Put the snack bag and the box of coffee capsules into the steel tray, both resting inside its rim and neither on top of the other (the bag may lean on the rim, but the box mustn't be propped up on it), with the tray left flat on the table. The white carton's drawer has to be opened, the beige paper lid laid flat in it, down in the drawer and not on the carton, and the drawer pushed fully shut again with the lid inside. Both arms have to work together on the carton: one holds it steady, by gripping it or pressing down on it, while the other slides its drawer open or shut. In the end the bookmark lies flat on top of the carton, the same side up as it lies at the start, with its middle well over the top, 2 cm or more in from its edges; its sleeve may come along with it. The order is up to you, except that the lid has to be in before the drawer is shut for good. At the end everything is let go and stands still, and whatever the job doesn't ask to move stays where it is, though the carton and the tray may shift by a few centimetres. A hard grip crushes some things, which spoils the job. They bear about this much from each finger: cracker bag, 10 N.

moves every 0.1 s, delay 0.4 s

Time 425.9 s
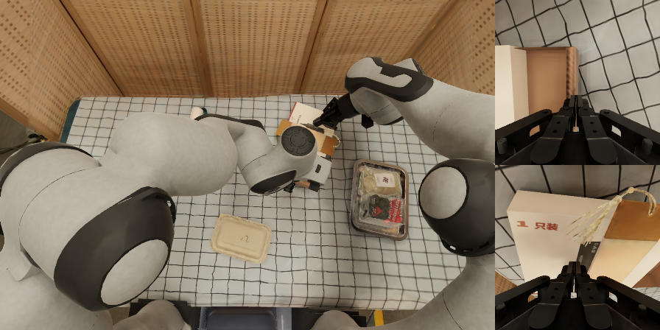C569 R560707373445583503477488404001e584589271 L537709319515599508462513409002e454575266

R499505497 L485505474
R499505497 L486505476
R499505497 L488505479
R499505497 L488505479
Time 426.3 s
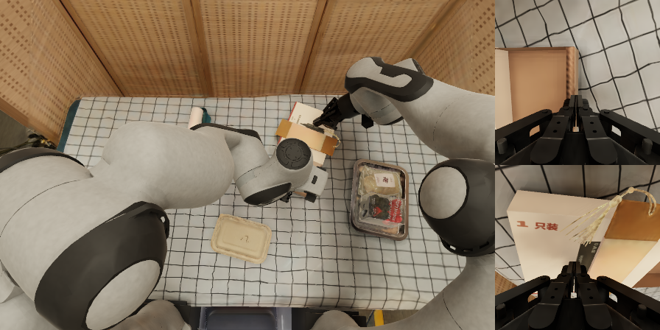C569 R560707373445583503477488404001e584589271 L534709312515599508461513409002e454572262

R499505497 L488505480
R499505497 L488505480
R499505497 L489505482
R499505497 L490505485
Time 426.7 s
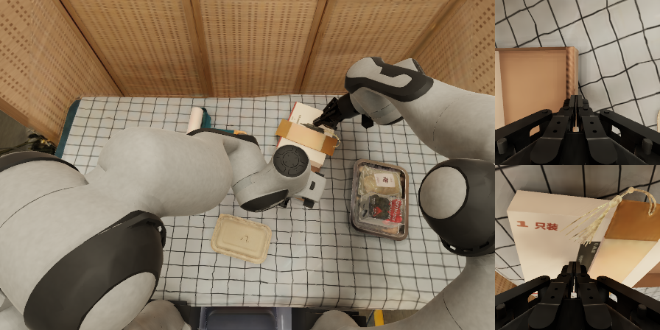C569 R560707373445583503477488404001e584589271 L533709309514599508461513409002e454571260

R499505497 L491505487
R499505497 L491505488
R499505497 L491505488
R499505497 L491505488
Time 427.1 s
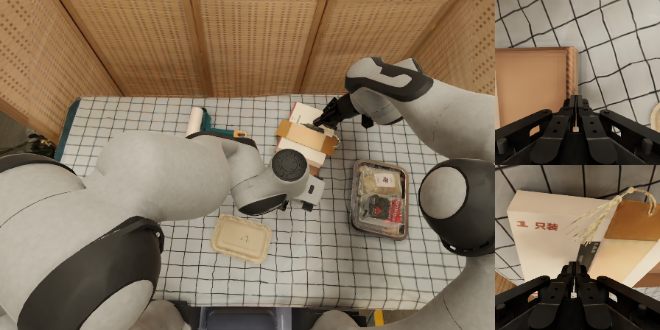C569 R560707373445583503477488404001e584589271 L532709307514599508461514409002e454570259

R499505497 L492505489
R499505497 L493505491
R499505497 L493505492
R499505497 L493505492
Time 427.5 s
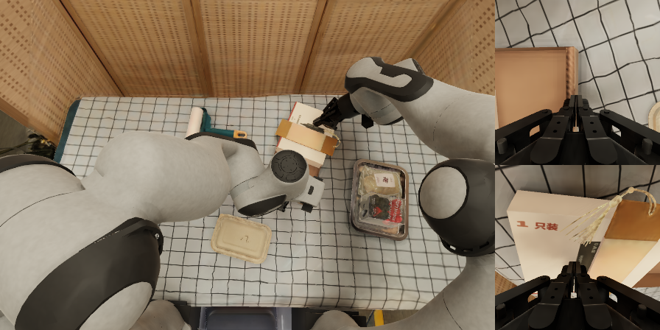C569 R560707373445583503477488404001e584589271 L532709307514599508461513409002e453570259

R499505497 L493499492
R499505497 L493493492
R499505497 L492482492
R499505497 L491471494
R499505497 L486469496501501502534
